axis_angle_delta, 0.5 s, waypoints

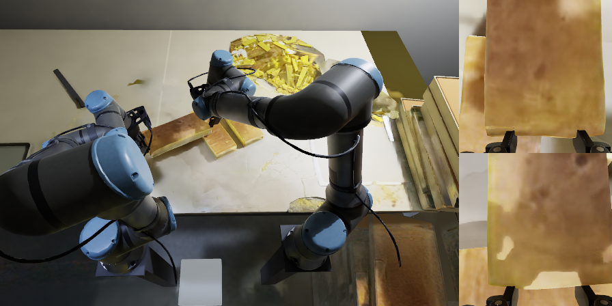R 517 34 78, -12 23 -97, 90 44 0, 58. L 396 281 80, 11 -23 -97, -90 -45 0, 58. Camera -187 -28 988, 51 -3 -86, -2 -100 2

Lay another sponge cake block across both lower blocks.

right position: 0.3 -3.3 -0.1; rotation: 0.04 -0.06 1.00 0.6; gripper: 5.8
left position: 0.1 -3.3 0.0; rotation: 0.19 0.64 0.75 0.1; gripper: 5.8
